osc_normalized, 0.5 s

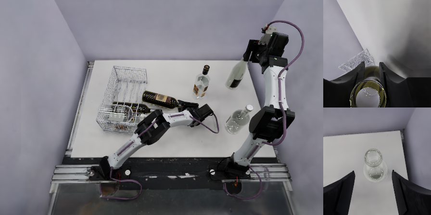R 523 -420 305, 89 -7 -46, -8 -100 0, 62. L 398 -73 31, 85 18 -49, -52 17 -84, 27. Camera -158 46 961, 49 -1 -87, -1 -100 0

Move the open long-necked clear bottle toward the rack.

[0.000, 0.000, 0.000, 0.000, 0.000, 0.000, -0.48, -0.027, 0.046, -0.018, 0.043, 0.002, 0.004, 1.00]
